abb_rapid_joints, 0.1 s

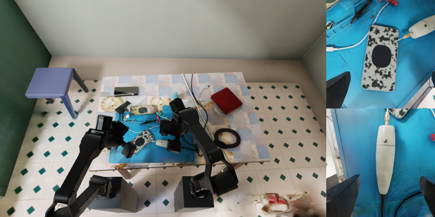R joints 20 80 62 -65 -13 -59, 227 -99 124, 4 25 -97, 98 -18 -1, 62. L joints -11 56 42 -49 23 22, 210 111 132, 34 -46 -82, -66 -74 15, 85. Camera -113 -45 979, 50 -1 -86, -1 -100 1
T_ROB_R: MoveAbsJ [20.2,80.3,61.7,-64.5,-12.8,-58.6], vmax, fine, tool0;
T_ROB_R: g_MoveTo 62.1;
T_ROB_L: MoveAbsJ [-11.3,56.1,41.7,-48.6,22.9,22.1], vmax, fine, tool0;
T_ROB_L: g_MoveTo 85.5;

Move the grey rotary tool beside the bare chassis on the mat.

Stop;
